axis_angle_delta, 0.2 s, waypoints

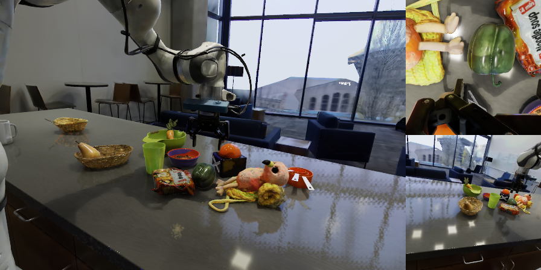R 588 -154 132, -2 1 -100, -17 99 1, 88. Camera -123 -466 387, 88 41 -26, 43 -90 4

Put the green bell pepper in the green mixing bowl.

position: -1.2 -0.1 -0.5; rotation: -0.12 -0.41 -0.91 2.3; gripper: 8.8
